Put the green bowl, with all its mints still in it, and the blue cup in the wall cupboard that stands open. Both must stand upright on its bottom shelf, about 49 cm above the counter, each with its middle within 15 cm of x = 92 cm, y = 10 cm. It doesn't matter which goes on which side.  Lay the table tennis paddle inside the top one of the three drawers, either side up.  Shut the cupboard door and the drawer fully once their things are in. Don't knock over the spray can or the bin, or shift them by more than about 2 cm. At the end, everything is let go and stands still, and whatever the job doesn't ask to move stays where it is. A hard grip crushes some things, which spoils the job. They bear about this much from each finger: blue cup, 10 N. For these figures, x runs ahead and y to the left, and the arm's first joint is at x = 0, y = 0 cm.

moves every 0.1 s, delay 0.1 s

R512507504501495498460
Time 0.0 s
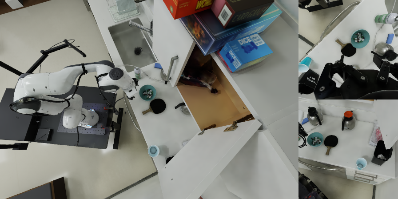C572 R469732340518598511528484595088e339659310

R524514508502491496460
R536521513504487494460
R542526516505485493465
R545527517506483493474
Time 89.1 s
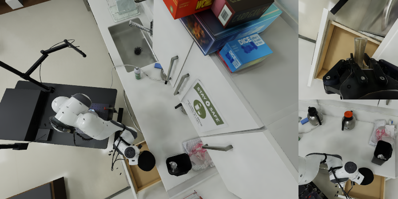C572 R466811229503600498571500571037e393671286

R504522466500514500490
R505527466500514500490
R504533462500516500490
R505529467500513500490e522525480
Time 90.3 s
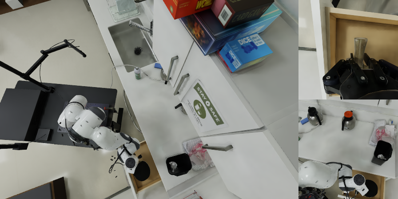C572 R463840213501600497587501549037e409690273

R515552500
R513540499
R512535498500502498490
R512531497500503498490
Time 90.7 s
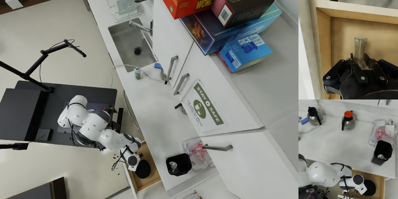C572 R464850214500600497587501549037e413697270

R511528498500502498490
R510526497
R509525497
R508522497
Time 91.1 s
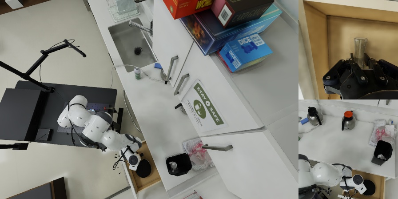C572 R465856214501600497587501549037e415701268

R508518497
R507517497
R507517497
R507518498
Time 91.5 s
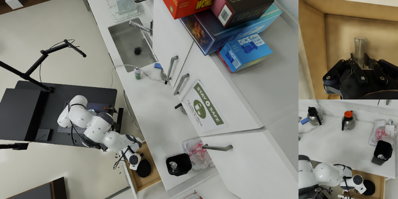C572 R465859214501600497587501548037e416704268

R506519498
R506516498
R506513498
R506511497
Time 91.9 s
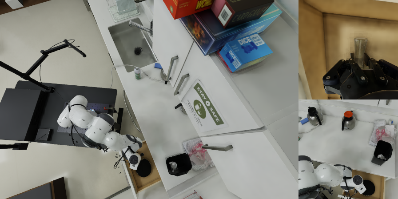C572 R465861214501600497588501548037e417706267

R507509497
R506509498
R505508498
R503507499
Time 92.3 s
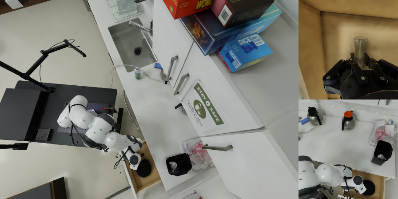C572 R466862214502600497588500547037e417707267

R502504499
hold
hold
hold
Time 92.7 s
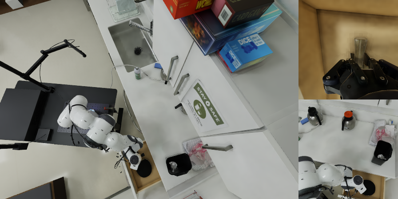C572 R467864214502600497588500547037e418709266

hold
R498499501
R499499501
R499499501
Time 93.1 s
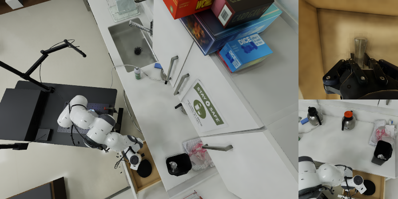C572 R467864213502600497588499547037e418709266

R499499501
R499499501
R499499501
R499499501
R499499501
R499499501
R499499501
R499499501
R499499501
R499499501
R499498501500501500518
R499498501500501500518
R499499501500501500518
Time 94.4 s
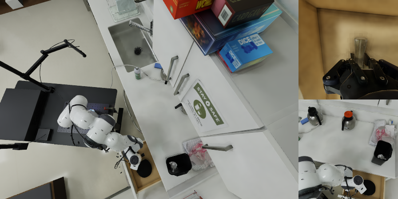C572 R467864213502600497588499547041e418709266

R499499501500500501511
R498484501
R498470502
R495447501
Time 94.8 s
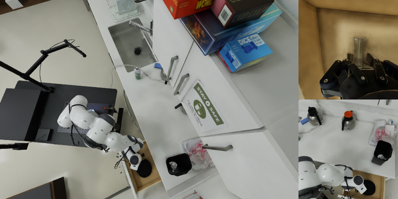C572 R468863213503600497588499547055e417707267

R491431501501501502500
R483420498502501503500
R477417497503501503500
R462427489505501501460
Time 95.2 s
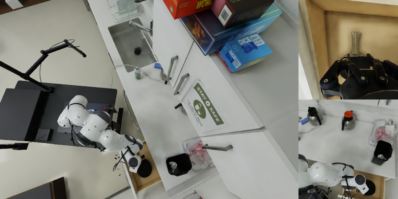C572 R468845211504600498589497546055e412696269

R450438481506501498460
R444460476506501495460
R444476474507501492460
R451488477507501491467
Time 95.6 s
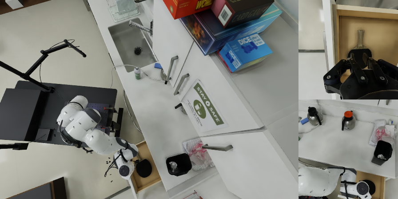C572 R454826202509600502590491543024e399682269

R467494487506500493476
R472497487505500493486
R473497486505500492495
R469498482506500490500
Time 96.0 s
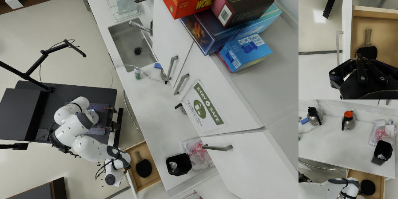C572 R444825197516599506589483541000e391680264

R474498485505500492500
R471499482505500491500
R472500480506500490500
R470501477506501488500
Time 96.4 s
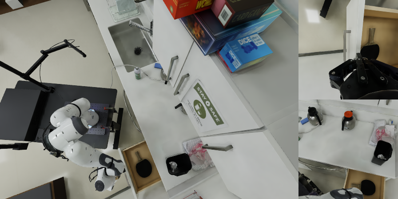C572 R435825191524596510588474540000e384679259

R477501480505501490500
R481512479506500489500
R485524480507500487500
R489531480507500487500
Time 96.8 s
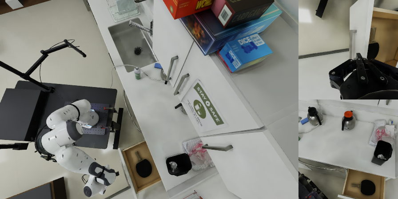C572 R425825186535593514585463537000e377680254

R493544482507500486500
R498552484507500486500
R504550487506500487500
R507553489506500488500
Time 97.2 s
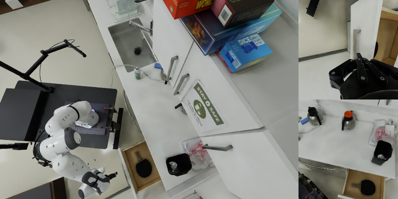C572 R421834184546586520580450534000e372687245

R509555490506500488500
R510550491505500488500
R514549493505500489500
R519547496504500489500
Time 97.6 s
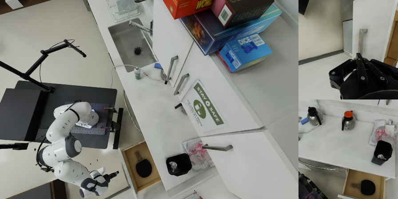C572 R422846184555580524574440531000e370699236

R528536500503500492500
R536526505502500494500
R541517508502500497500
R542511510
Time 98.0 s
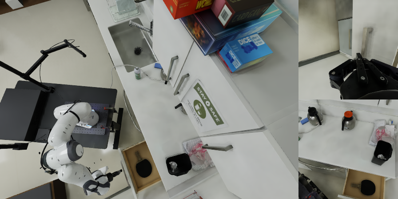C572 R429854186561575527568433530000e369707232

R545510512
R552510516
R555511518
R556511520
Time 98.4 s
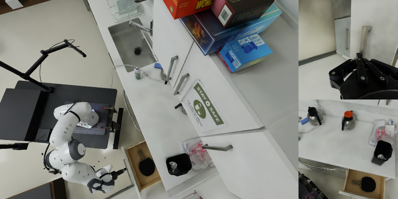C572 R439854190562573527567432531000e372708232

R556511520
R554511520501502502500
R541511514501502502500
R541512514501502502500
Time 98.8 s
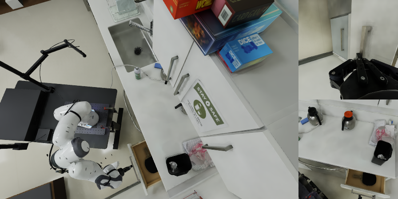C572 R453854196562574527567432531000e379709234

R542512514501503501500
R546513515501503501500
R539513512502503501500
R543513514502502502500
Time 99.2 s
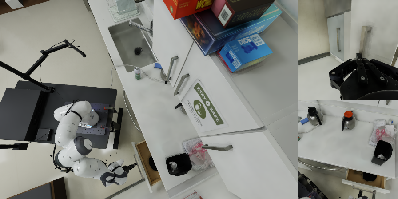C572 R463854200562574527567432532000e383710235

R546513515502502502500
R550513517501502502500
R542513513501503502500
R544513514501503502500
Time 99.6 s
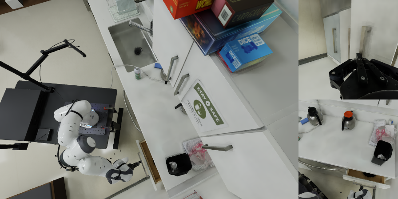C572 R473854205562574528567432532000e388712237

R544513515501503501500
R540513513501503501500
R538513512501503501500
R535513511501503501500
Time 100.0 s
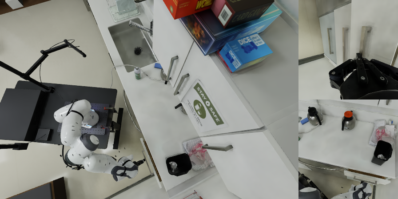C572 R483854209562574527567432532000e393714238

R527513507501503502500
R525513506501503502500
R523513505501503502500
R522513505501503502500
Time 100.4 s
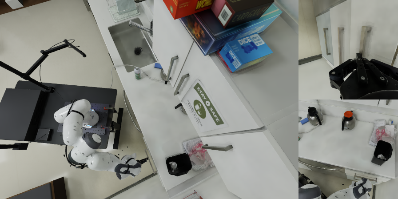C572 R490854212562574527567432531000e396715240

R518513503501503502500
R517513503501502502500
R517513503
R517513503
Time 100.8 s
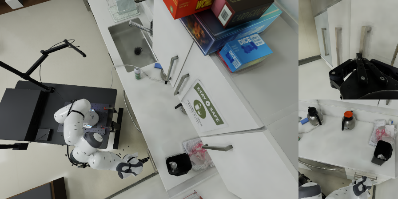C572 R493854213562574528567432531000e398716241

R518513503
R518513503
R516513502
R513513501
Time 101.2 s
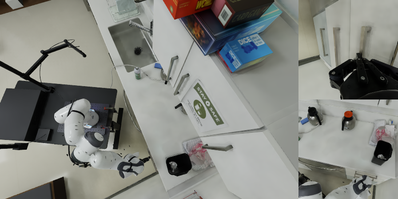C572 R495854214562573528567432531000e399717241

R511513500500502502500
R509513499500502502500
R508513499500503502500
R507512500
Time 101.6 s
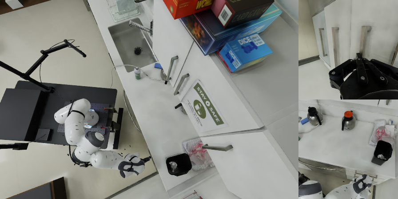C572 R496854214562573528567432530000e400717242

R507511500
R506508501
R506506502
R506505502
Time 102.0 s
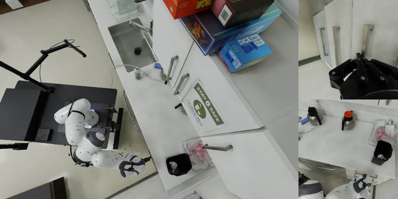C572 R497856214562574526568433529000e400719242

R505504502
R505504502
R505503503
R505502503
